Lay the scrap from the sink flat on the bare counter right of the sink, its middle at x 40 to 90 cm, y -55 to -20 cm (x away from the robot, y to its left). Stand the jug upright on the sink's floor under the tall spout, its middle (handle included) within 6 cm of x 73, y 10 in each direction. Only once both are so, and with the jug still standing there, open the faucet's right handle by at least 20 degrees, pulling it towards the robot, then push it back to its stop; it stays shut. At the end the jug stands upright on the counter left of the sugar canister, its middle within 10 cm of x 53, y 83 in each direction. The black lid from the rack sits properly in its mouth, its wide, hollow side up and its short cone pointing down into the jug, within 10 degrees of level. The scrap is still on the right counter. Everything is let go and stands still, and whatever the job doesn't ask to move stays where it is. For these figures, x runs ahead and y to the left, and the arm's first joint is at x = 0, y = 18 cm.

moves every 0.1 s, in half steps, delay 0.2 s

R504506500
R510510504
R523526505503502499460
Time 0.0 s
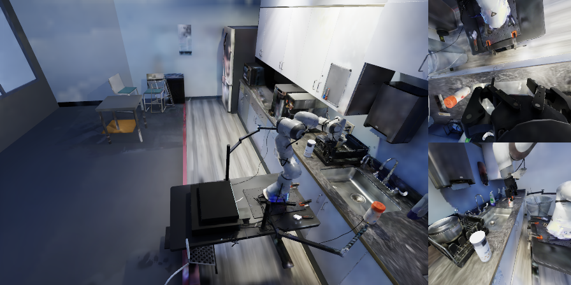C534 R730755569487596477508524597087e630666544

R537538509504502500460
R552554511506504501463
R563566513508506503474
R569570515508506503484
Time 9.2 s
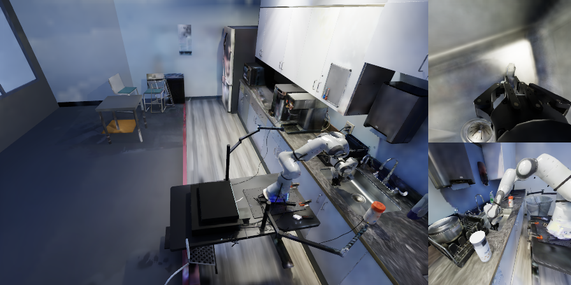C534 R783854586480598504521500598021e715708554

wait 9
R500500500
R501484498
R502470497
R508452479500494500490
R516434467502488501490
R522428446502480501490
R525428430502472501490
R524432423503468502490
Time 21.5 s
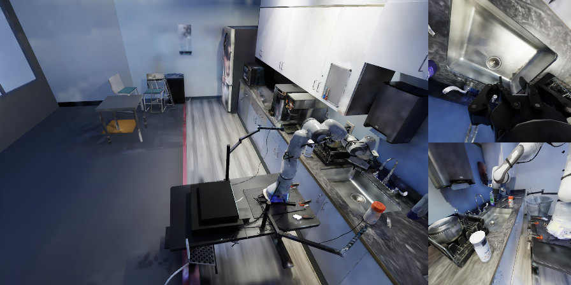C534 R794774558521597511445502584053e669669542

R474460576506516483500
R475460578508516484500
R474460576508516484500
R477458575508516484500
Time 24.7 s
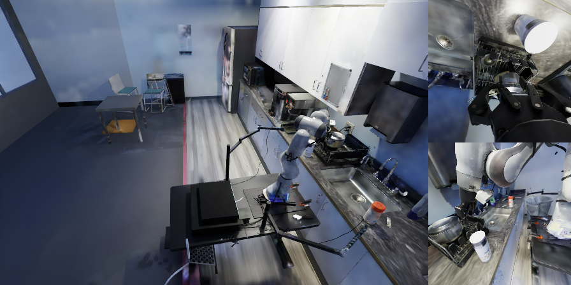C534 R771758655544588517465500594053e670670556

R513496525
R513496525
R513496525
R512496522
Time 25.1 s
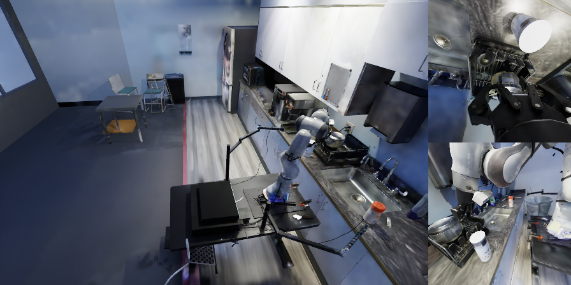C534 R771758658544588517465500594053e672671557

R514496516
R517496511
R517496506
R516496505
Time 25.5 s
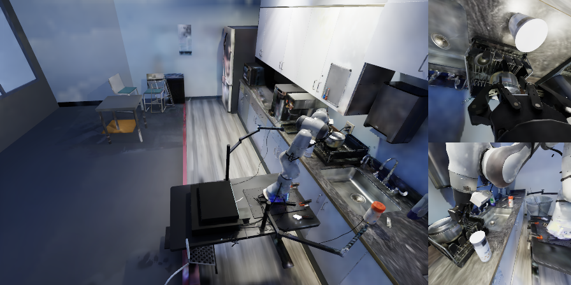C534 R770758660543588517465499594053e674672557

R513496506
R508498505
R503498502
hold
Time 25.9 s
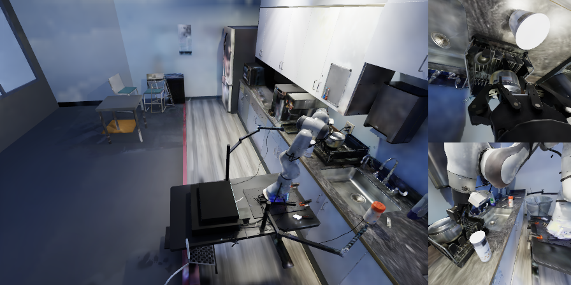C534 R772758661545588517466500594053e675672557

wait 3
R503506499499498502500
R507514500497498505500
R517532503494498513500
R525548509493498522500
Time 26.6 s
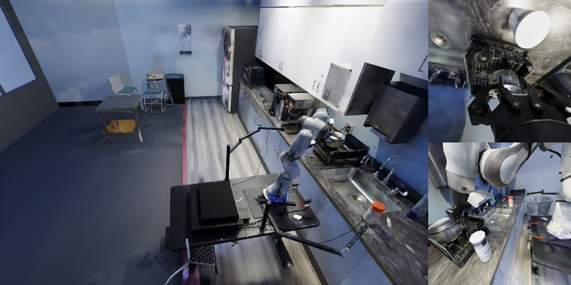C534 R773759660544588516467500594053e677674558

R534564514492496528500
R539574520493494531500
R537578523496492526500
R531574526499492521500
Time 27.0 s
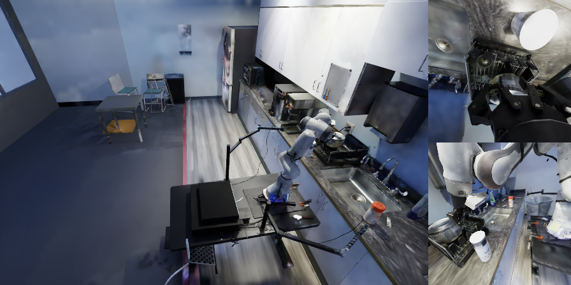C534 R776765660536593510468502595053e684677559

R521554523500494514500
R516542519500494507500
R514530516
R511526512
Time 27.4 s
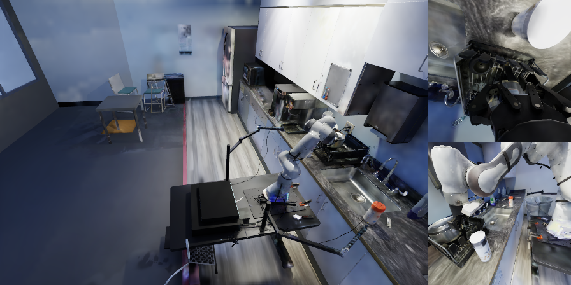C534 R780776662527596510467500594053e693684561

R511522509
R511520509
R511518509
R511518509
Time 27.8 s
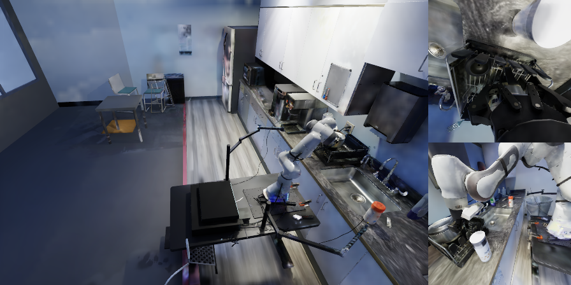C534 R781780662527596509466501594053e696687563

R511514509
R510512511
R510510511
R507506511
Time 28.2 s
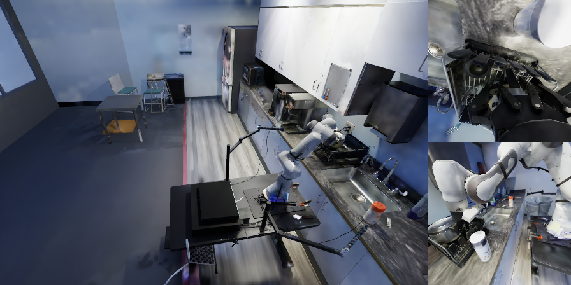C534 R781783662526596509465501594053e697688563

R505502510
R505500510
R505498510
R505500508504498498460
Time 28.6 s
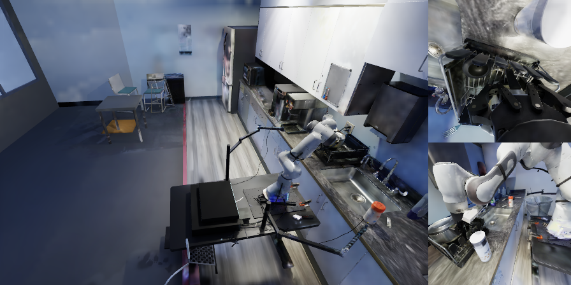C534 R782783663527596509465501594053e698689563

R504500505503498499460
R501502503500500500460
R500500500500500500460
R500500500500500500470
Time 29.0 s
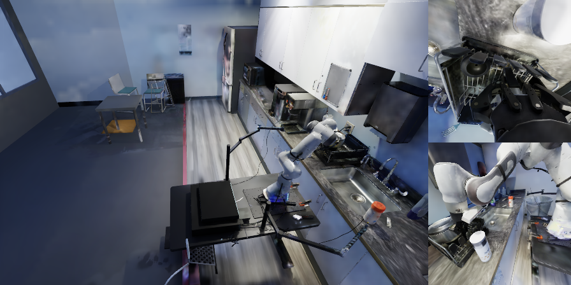C534 R782783664527596510465500594030e698689564

R500500500500500500474
R500500500500500500474
R500500500500500500474
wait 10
R500494500
R502490501
R503474502502500497490
R508458503504500493490
R511438505504500490490
R515418507506500487490
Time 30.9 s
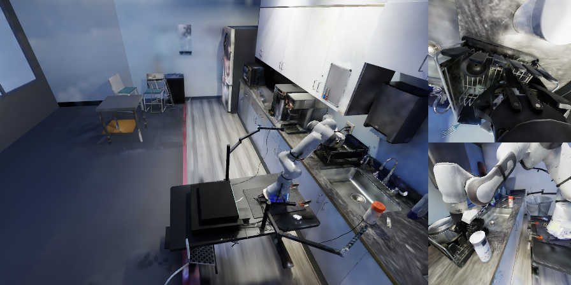C534 R783783664527596510465500594026e697688564

R516404508505500484490
R515398507506498483490
R515396507505498484490
R515398507505498484490
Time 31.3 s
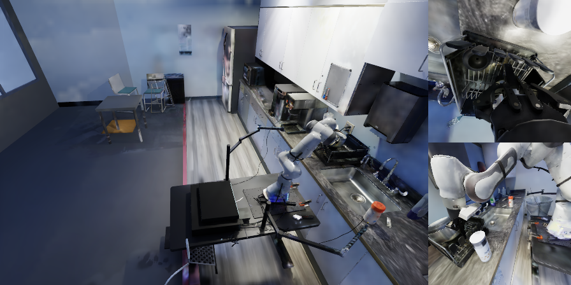C534 R786773665533593513465499594026e695686563

R517400506505498484490
R519400507504498486490
R520400506504498486490
R518398504504500486490
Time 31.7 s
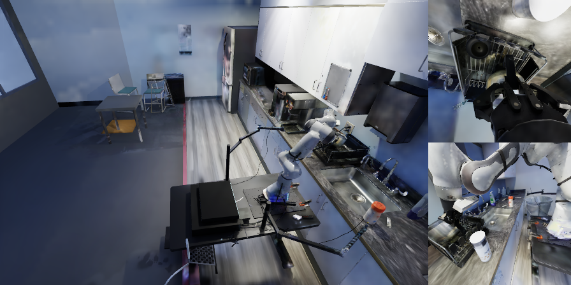C534 R789763667539591515465499594026e693684563

R512394503503500488490
R507390500503500488490
R504380498501500487490
R500366500502500485490
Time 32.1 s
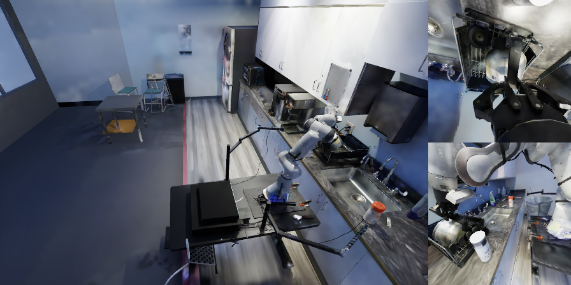C534 R793751668545588518465499594026e690682563

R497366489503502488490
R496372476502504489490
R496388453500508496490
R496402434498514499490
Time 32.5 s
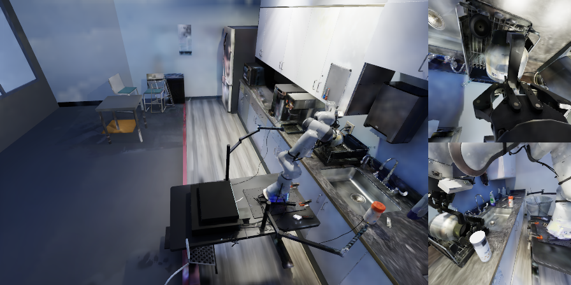C534 R794739668550585519466499594026e687680562

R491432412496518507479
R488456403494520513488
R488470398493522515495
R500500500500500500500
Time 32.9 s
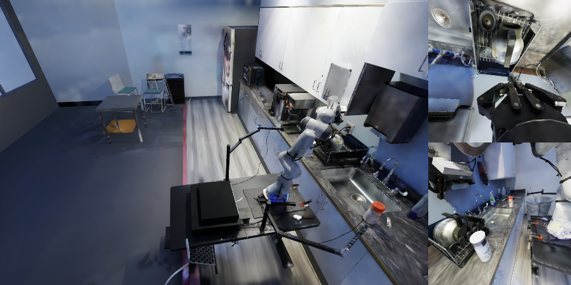C534 R796724658552584516474498597000e682676560

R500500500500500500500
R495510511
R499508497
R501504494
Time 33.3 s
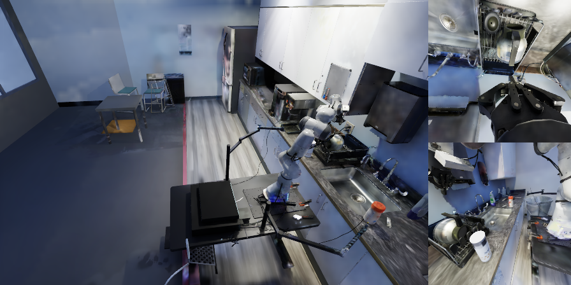C534 R796723657552584515475498597000e681675559

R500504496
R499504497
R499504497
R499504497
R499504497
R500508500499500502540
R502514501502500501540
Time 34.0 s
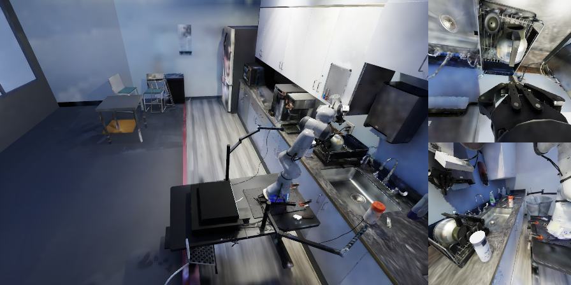C534 R796723657552584515475498597000e681676560

R503528507502500501540
R506542513504500500540
R507554519506500499531
R507562523507502497521
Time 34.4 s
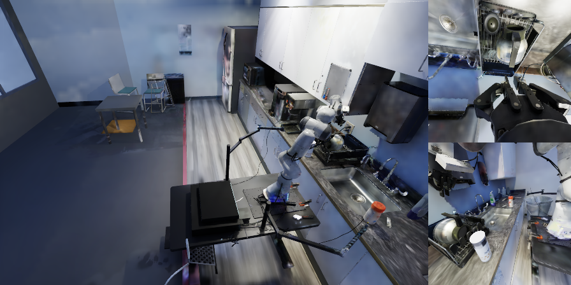C534 R797725658551584516475497597031e682676560

R507566523507502497512
R507566523508502498500
R507564523508502498500
R507564523507502497500
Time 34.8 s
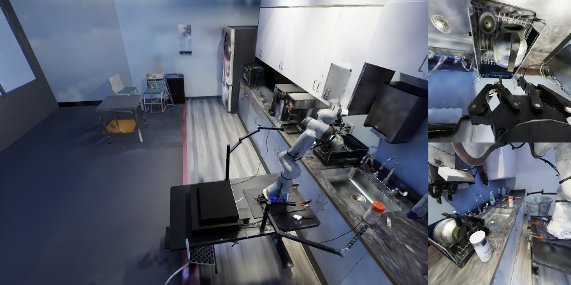C534 R799735661552584518475494597052e685678560

R511562521507500497500
R512560522505500496500
R510544514
R511538512
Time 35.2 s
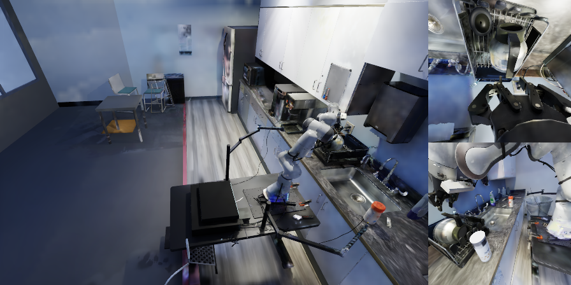C534 R801744664552583521475491596052e689681562

R511530509
R513526510
R511522509
R513518510
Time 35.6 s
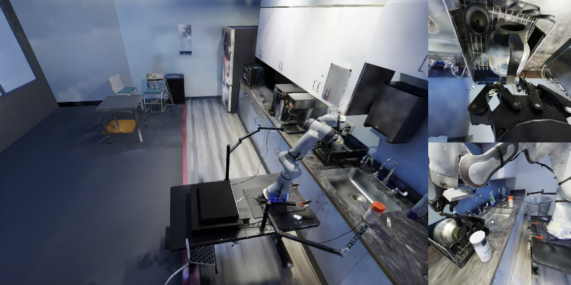C534 R802750665552583521475491596052e692683563

R513514510
R514512511
R514512511
R514510511
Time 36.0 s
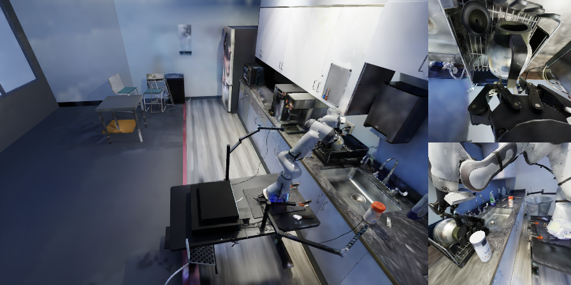C534 R804753666552583521475492596052e693685563

R513508510
R511504509
R506500509
R505498508
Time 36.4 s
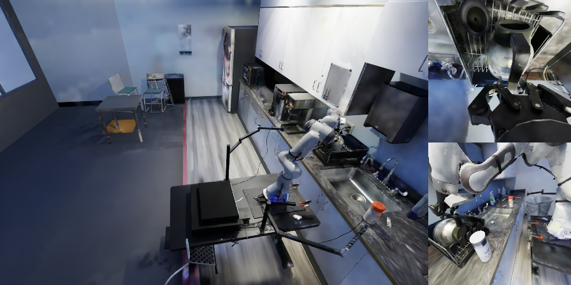C534 R805755666552583521475491596052e694686564

R503496507
R504496505
R504498505
R502498504
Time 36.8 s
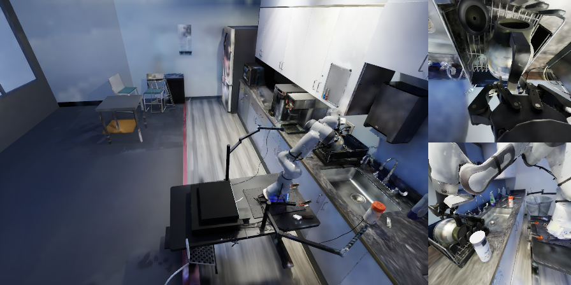C534 R805755667553582521475491596052e695686564

hold
hold
hold
hold
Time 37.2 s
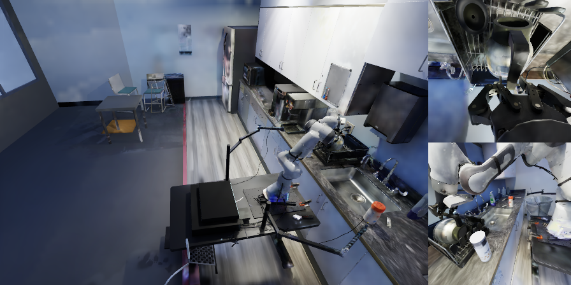C534 R805754667553582521475491597052e695686565

R501496498
R499492497
R499494497502500501460
R499496497499500502460
R498498496499500502460
R498498496499500502461
R497500498499500502470
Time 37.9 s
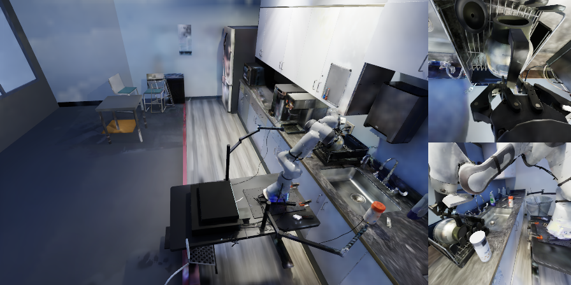C534 R806754667554582522476491597029e695686565

R497500498499500502474
R497500498499500502474
R497500498499500502474
R497500498
R497500498
R497500498
R497500498
R497500498
R497500498
R497500498
hold
